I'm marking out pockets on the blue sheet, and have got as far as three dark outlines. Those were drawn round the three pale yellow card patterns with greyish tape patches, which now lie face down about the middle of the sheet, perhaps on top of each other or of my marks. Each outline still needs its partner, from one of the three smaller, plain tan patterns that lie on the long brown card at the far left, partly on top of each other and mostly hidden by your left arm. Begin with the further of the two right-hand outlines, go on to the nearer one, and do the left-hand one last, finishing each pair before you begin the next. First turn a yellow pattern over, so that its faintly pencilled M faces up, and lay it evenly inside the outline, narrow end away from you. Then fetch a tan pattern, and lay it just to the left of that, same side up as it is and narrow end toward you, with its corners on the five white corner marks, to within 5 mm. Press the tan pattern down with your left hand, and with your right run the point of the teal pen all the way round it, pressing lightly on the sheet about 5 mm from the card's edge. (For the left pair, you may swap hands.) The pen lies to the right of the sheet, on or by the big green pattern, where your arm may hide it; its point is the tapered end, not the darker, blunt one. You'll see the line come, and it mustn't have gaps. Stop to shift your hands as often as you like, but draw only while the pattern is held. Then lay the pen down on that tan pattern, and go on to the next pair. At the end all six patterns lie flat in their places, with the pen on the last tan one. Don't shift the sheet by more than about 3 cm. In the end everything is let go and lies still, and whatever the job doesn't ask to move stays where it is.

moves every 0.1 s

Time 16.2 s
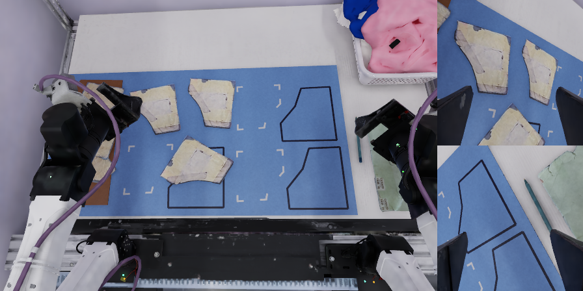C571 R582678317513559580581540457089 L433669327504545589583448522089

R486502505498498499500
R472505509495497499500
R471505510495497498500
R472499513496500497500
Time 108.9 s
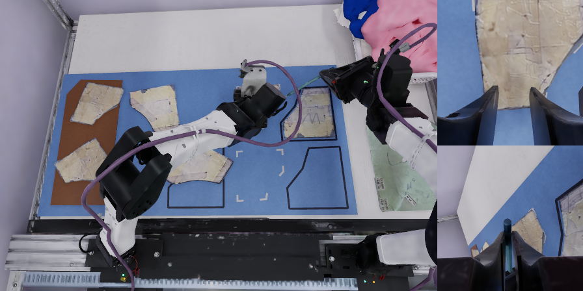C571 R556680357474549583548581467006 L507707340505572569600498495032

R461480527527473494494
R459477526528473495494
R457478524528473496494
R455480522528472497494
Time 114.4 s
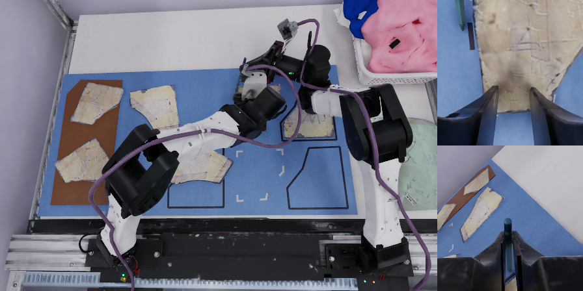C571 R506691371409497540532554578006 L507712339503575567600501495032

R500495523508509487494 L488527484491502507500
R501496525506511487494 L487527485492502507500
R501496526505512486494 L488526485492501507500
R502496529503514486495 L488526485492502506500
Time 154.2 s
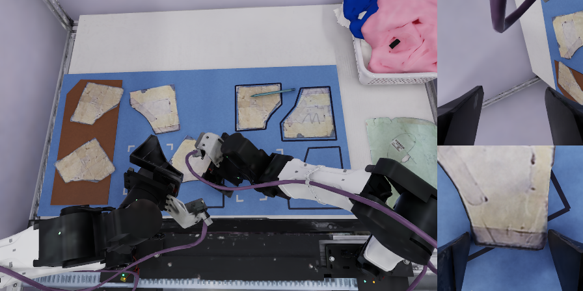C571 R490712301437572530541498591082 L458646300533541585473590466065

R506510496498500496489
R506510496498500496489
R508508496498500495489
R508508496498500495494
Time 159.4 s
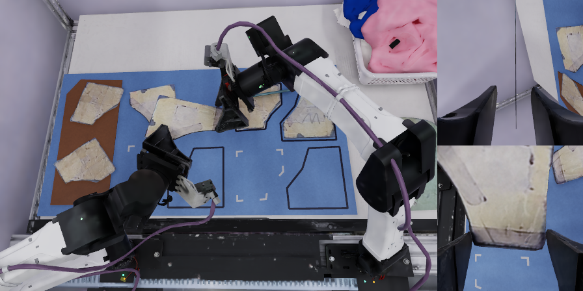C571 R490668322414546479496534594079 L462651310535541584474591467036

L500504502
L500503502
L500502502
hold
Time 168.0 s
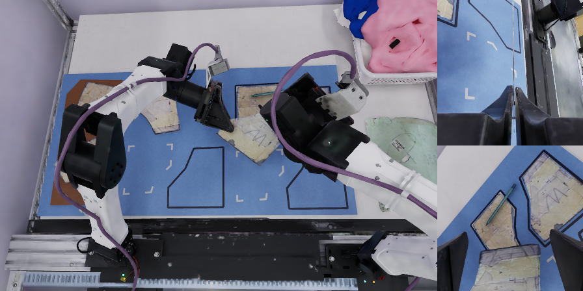C571 R538666328535549580571542443088 L498686323592525470498426433002

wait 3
R496510502500500501500
R493518504
R490523506
R491519505
R490511503502500503500
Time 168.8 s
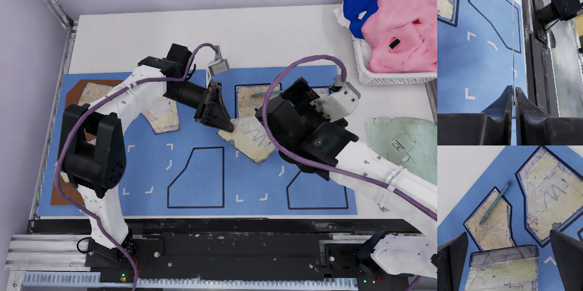C571 R537672329535550579572539443088 L498686323592525470498426433002

R491504501503500504500
R492503501503500503500
R495502501502501502500
R497502502
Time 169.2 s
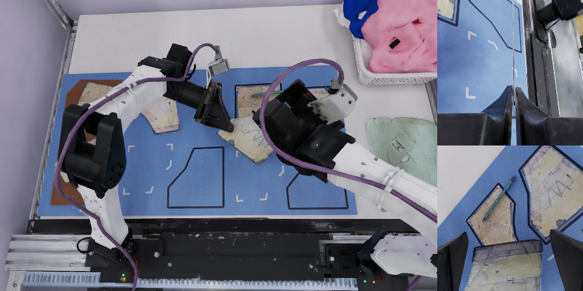C571 R535672328534550580572541444088 L498687323592525470498426433002

R498502502
R499501502
R499501502
R496502500
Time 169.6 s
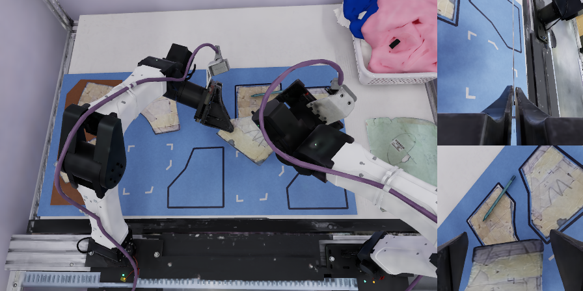C571 R535673328534550580571541443088 L498687323592525470498426433002

R494503498
R495503498
R497502498
R499501498
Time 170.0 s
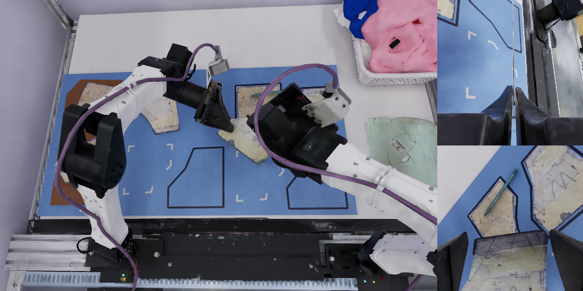C571 R532674328533551580571543444088 L498687323592525470498426433002

R499501498
R499502497
R500502497
R501501497
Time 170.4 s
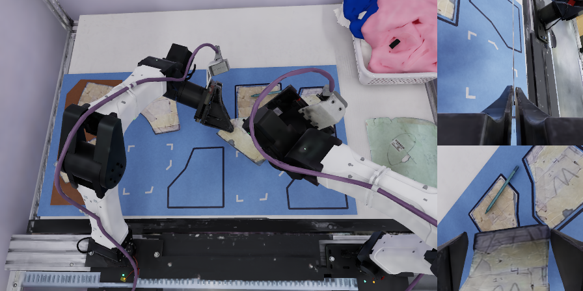C571 R531675327533550580571543444088 L498687323592525470498426433002

R502500498
R503499499
R504498499
R504498499
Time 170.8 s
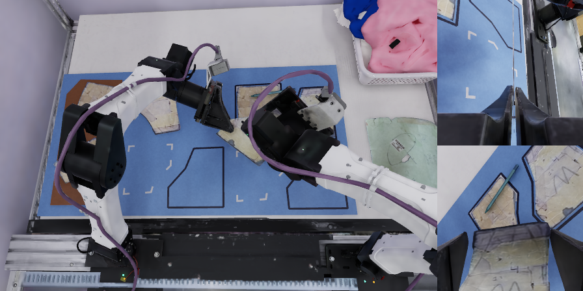C571 R530675326533550580570543444088 L498687323592525470498426433002

R504498499
R504498500
R503498500
R502498501
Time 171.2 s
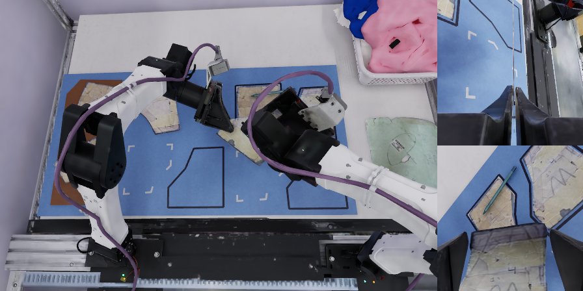C571 R531675326534550580571542443088 L498687323592525470498426433002

R501498501
hold
R499498501
R499498501
R499498501
R499498501
R499498501
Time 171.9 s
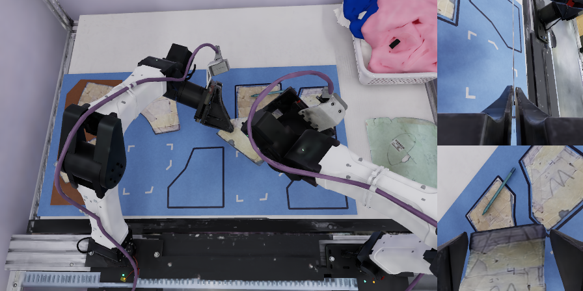C571 R532675326535549580571542443088 L498687323592525470498426433002

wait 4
R500501500500499501500
R500502500
R500502500
R499502500
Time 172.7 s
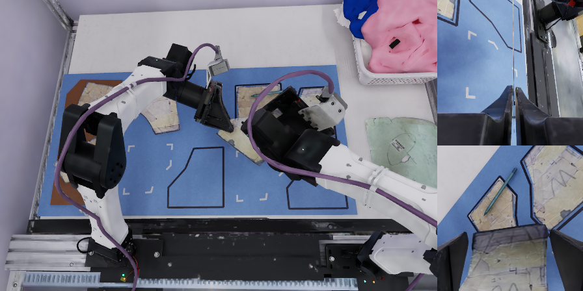C571 R531675326534549580571543443088 L498687323592525470498426433002

R499502499
R499502499
R499502499
R499503498
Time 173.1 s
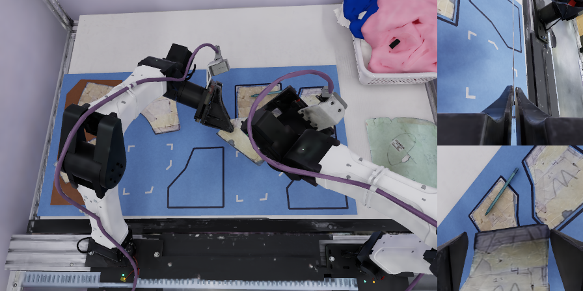C571 R531675327534549580571543444088 L498687323592525470498426433002

R500503498
R500503498
R500501498
hold
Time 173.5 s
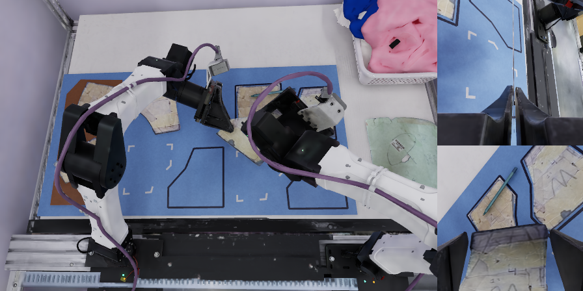C571 R531675326534549580571542444088 L498687323592525470498426433002

hold
hold
hold
hold
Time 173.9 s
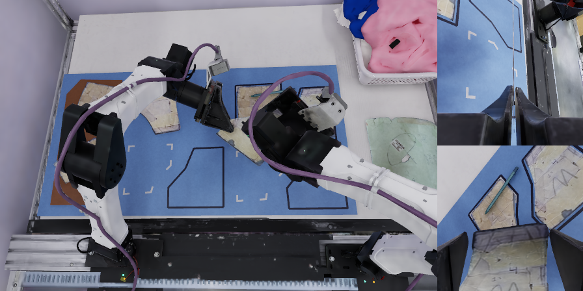C571 R531675326533549581571543444088 L498687323592525470498426433002

hold
hold
hold
R501501500500501500493
R501501500500501500493
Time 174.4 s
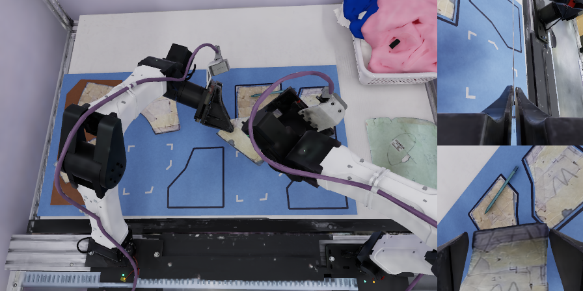C571 R531675326533549580571543444084 L498687323592525470498426433002

R501501500500501500486
R500500500500500501486
R500500500500500501486
R500500500500500501493
